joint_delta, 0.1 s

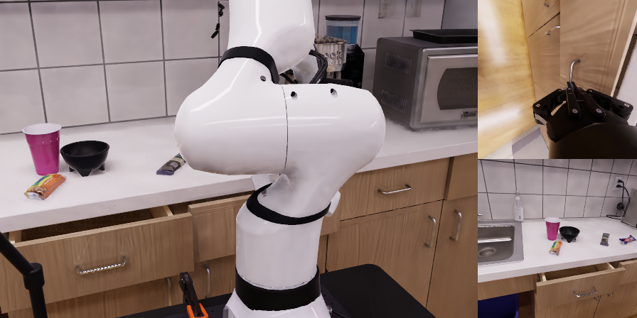R joints -16 39 -11 -128 133 151 -66, 488 -229 74, 60 2 -80, 80 3 60, 7. Camera -532 246 666, 88 -32 -35, -34 -94 0

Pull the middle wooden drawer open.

R489491473426467512484493
